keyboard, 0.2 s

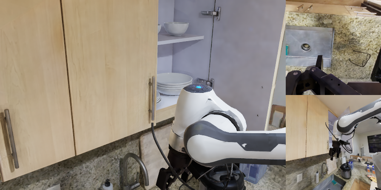R 94 545 670, -11 99 11, -73 0 -68, 89. Camera 1144, 0 34 94, 100 0 0

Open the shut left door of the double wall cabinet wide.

> a4 r14 w8 i1 j1
